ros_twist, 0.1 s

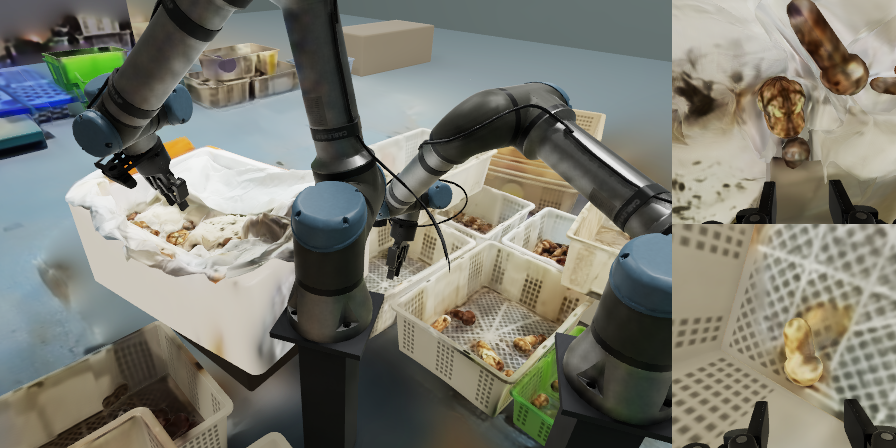R 529 217 123, -41 7 -91, 90 -12 -41, 52. L 196 682 461, 31 -8 -95, 29 96 1, 38. Camera -580 16 979, 81 28 -52, 33 -94 0

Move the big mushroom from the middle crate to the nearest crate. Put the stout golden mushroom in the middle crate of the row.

right_twist: {linear: {x: 0.000, y: 0.009, z: -0.024}, angular: {x: -0.02, y: 0.03, z: 0.05}}
right_gripper: {position: 0.051}
left_twist: {linear: {x: 0.000, y: 0.000, z: 0.000}, angular: {x: 0.00, y: 0.00, z: 0.00}}
left_gripper: {position: 0.038}
